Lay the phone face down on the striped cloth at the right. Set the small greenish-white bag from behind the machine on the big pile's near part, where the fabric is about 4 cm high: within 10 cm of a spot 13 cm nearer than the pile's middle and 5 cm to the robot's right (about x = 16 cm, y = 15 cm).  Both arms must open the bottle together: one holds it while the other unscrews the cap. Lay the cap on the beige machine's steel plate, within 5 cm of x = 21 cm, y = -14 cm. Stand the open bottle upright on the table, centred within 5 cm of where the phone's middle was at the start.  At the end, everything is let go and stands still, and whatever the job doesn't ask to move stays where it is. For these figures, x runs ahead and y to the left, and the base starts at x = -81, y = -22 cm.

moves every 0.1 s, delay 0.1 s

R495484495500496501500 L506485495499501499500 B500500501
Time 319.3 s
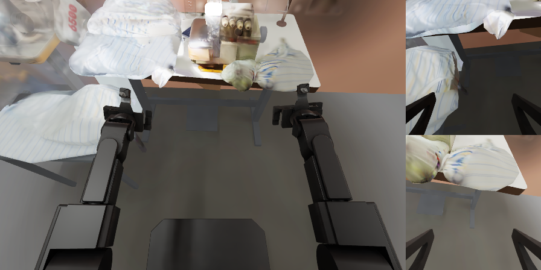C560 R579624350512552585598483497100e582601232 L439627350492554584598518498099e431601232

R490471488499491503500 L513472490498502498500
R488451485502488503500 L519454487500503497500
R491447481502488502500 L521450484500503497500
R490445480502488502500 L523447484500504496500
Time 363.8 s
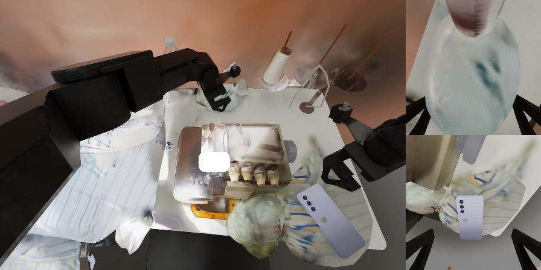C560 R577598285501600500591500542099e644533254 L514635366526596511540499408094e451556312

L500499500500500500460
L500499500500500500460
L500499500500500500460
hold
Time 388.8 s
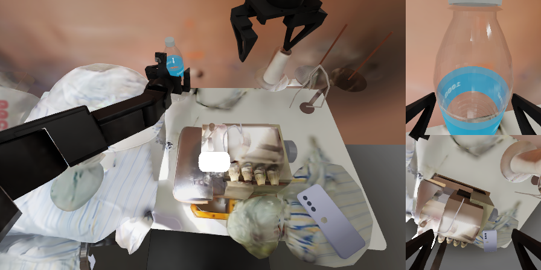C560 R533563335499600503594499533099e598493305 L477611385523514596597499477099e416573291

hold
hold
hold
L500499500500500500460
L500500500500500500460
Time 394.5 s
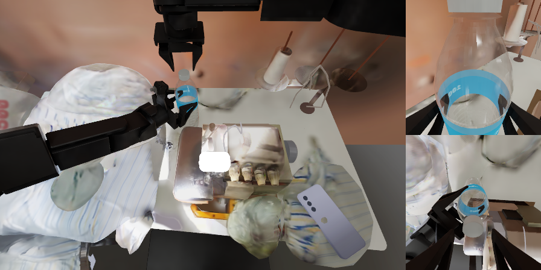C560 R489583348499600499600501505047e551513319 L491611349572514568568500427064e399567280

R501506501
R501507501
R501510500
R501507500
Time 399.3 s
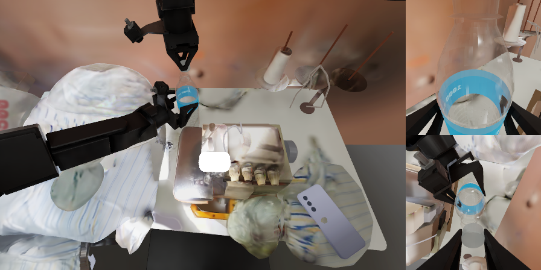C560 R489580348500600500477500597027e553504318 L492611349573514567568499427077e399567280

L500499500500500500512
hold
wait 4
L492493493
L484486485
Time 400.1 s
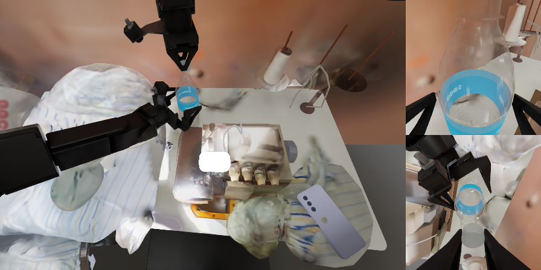C560 R489580348500600500477500597027e553504318 L492610348573514567568499427098e398567280

L477480478
L474480475
L483484479
R501497489500501498490e500488498 L482482483499499499500
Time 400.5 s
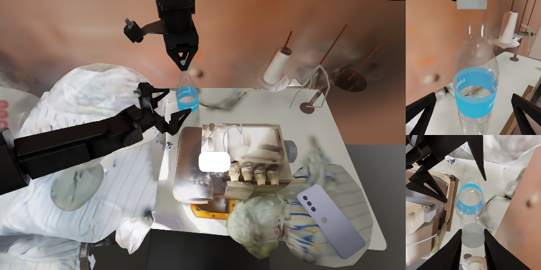C560 R489580348500600500478500597027e553503318 L483605341573514567568500427098e390561274

R501494478500503497490e502482496 L477480485499497499500
R505493471502502494490 L469478483499496500500
R505499478500500496490 L479485488
R506502473499500495490 L481485491499496500500
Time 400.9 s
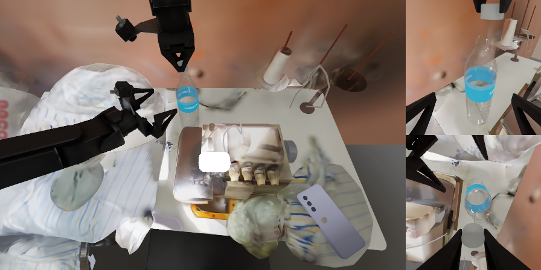C560 R488576341501600502483499599027e554498316 L474599336570516570571500429098e382555267

R506500470500504494490 L475484493498494500500
R506497462500502494490 L468480490498494501500e481480473
R504499472499500496490e495482495 L474486495499495501500e487486479
R505509474499500495490e491489496 L478486494499495500500
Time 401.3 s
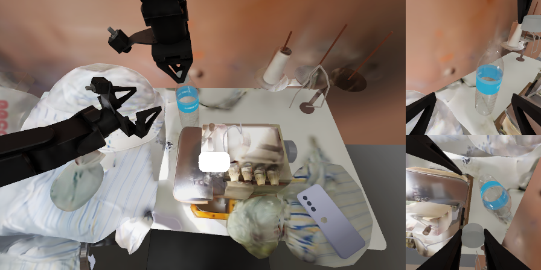C560 R489575330506600501488500599027e555494315 L464594334564518574576500435098e376548260

R505516475502504493490 L474484493499494500500
R501521463500502493490 L466480491499493501500
R500517470498499495490 L475486495499495501500
R500523478498499496490 L479486494499495501500
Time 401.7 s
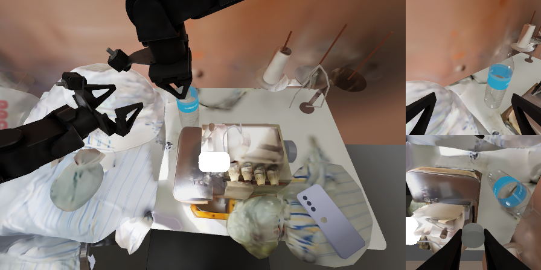C560 R490578321512599502495499600027e552492314 L453589332558521579581499441098e372541253

R500531483500503496490 L475484493498494500500
R499540477499501495490 L468480490498493501500
R500531479498498496490e489526506 L476486495500495502500
R500529484499499497490e493529506 L480486494500496501500
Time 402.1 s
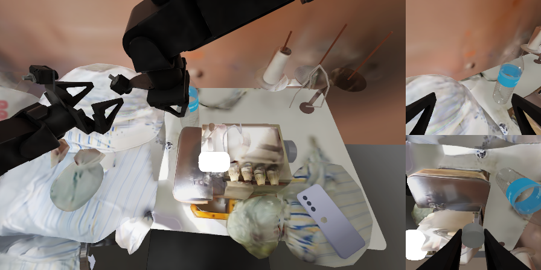C560 R489587316516599502498499600027e547496315 L442584330550524583586499449098e369532247

R498533485499502498490 L475485493498495500500
R497538481498502497490 L466480491498493502500
R498528485499499497490 L475485495500495502500
R499529487500499498490e494531503 L494492497
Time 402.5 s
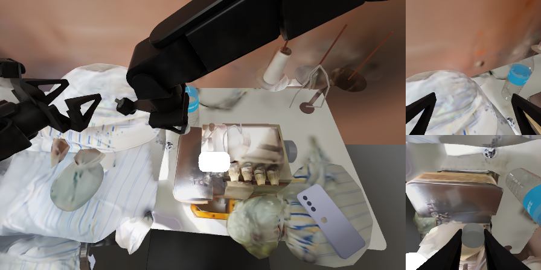C560 R488597311519598500501500600027e544506317 L432579328543526586590500456098e367523241

R501532491e498536504 L503498499
R500537481496501499490 L504498499
R500526489 L503498499
R501520497 L503498499
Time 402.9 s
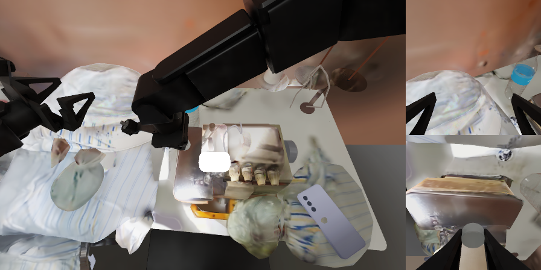C560 R488608306520598499501501600027e543517318 L430578328542526587590500456098e367521240

R500519498e500524500 L502499499
R501521497e502528500 L502499499
R499520492
R500513501
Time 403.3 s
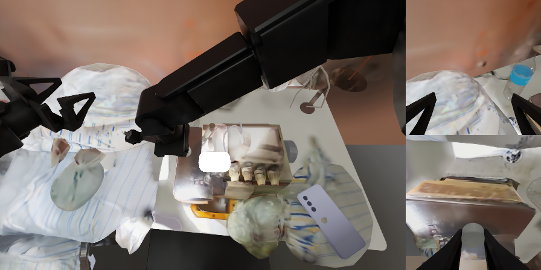C560 R488614303520598499500501600027e543523318 L431577327542526587590500456098e367521240

R500510504
R501511504
R501511502e503515499
R502512500e503517499
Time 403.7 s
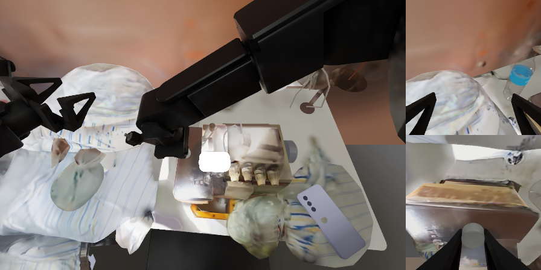C560 R488615304520598500500500600027e543525318 L431577327543526587590500456098e367521240

R501513498
R500508501
R500506503
R500505503
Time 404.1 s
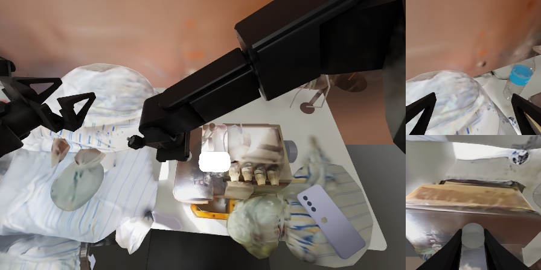C560 R489618303520598500500500600027e544528318 L431577327543526587590500456098e367521240

R500505503
R500505502
R500505502
R500504501
R500502501
hold
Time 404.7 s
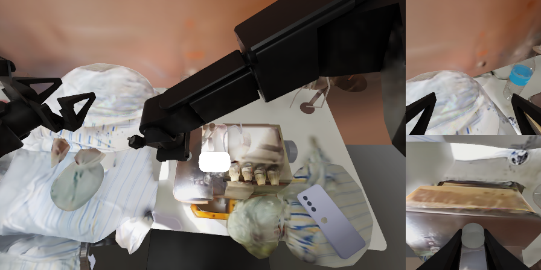C560 R489619303520598500501500600027e544529318 L431577327543526587590500456098e367521240

hold
hold
R500501500500500499519
R500501500500500499519
R501500500500500500518
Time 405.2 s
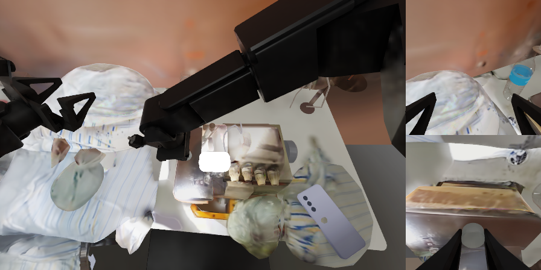C560 R489619304520598500502500600035e544529318 L431577327543526587590500456098e367521240

hold
hold
R500500498
hold
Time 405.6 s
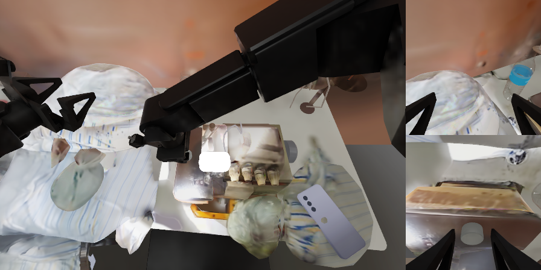C560 R489619304520598500502500600045e544529318 L431577327543526587590500456098e367521240

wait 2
R497483500
R494465500
R492447505
R492438513502499503500
R497439515
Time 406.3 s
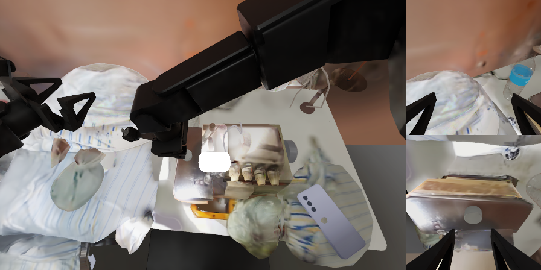C560 R488607305522597500502500600045e544521318 L431577327543526587590500456098e367521240

R501442515e510446497
R501441516e509442493
R503439521503499501500
R501463511
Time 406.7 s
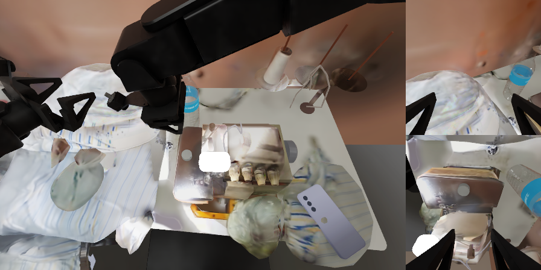C560 R489586310522598500501500600045e548504317 L431577327543526587590500456098e367521240

R498485505e503487497
R498497499e498494498
R500497500
R499496501
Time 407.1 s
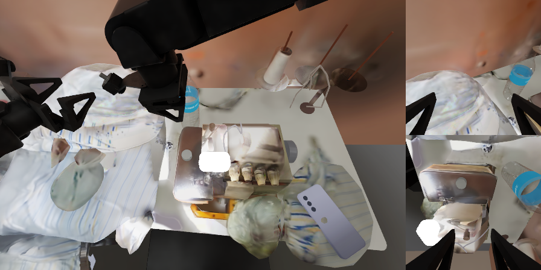C560 R489580312521598499502500600045e550498316 L431577327543526587590500456098e367521240

R499496501
R499497500
R499498500
hold
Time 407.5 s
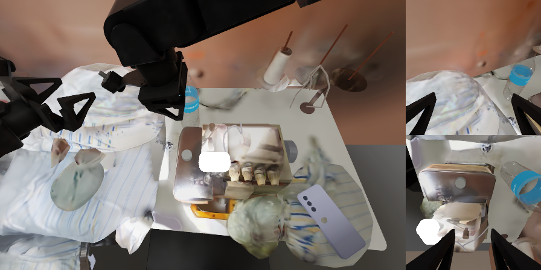C560 R489579312521598500502500600045e550497316 L431577327543526587590500456098e367521240

hold
hold
hold
hold
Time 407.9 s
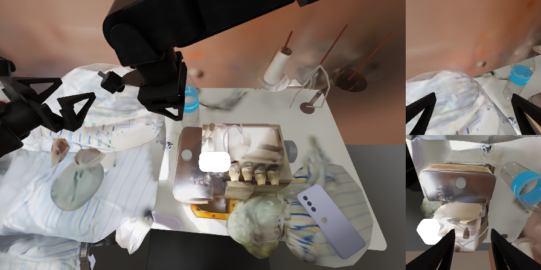C560 R489579312521598500501500600045e550497316 L431577327543526587590500456098e367521240

hold
hold
hold
hold
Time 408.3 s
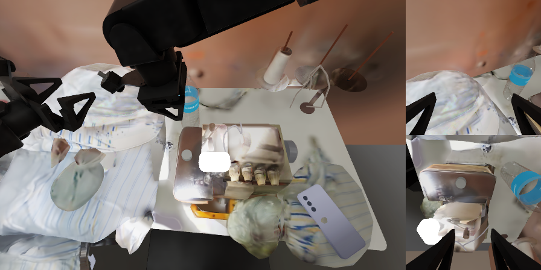C560 R489579312521598500501500600045e550497316 L431577327543526587590500456098e367521240

hold
hold
hold
hold
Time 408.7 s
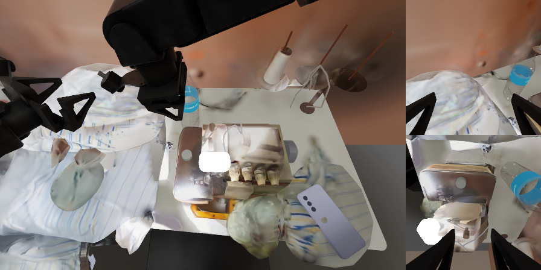C560 R489579312521598500501500600045e550497316 L431577327543526587590500456098e367521240

done
